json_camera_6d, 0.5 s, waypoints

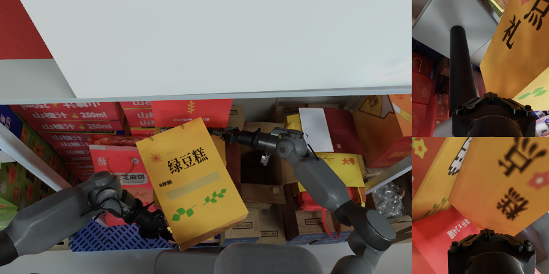R 1 -27 1252, -95 -21 25, -30 28 -91, 0. L -99 317 1084, 59 61 52, 66 -74 13, 0. Camera 1077, 2 -43 -90
{"right": {"position": [0.001, -0.027, 1.252], "rotation": [-0.121, 0.938, 0.326, -0.302, 0.278, -0.912], "gripper": 0.000}, "left": {"position": [-0.099, 0.317, 1.084], "rotation": [-0.465, -0.273, 0.842, 0.661, -0.740, 0.125], "gripper": 0.000}}

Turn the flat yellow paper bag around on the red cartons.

{"right": {"position": [-0.033, -0.028, 1.243], "rotation": [-0.109, 0.937, 0.331, -0.278, 0.291, -0.915], "gripper": 0.000}, "left": {"position": [-0.076, 0.316, 1.079], "rotation": [-0.453, -0.239, 0.859, 0.624, -0.773, 0.114], "gripper": 0.000}}
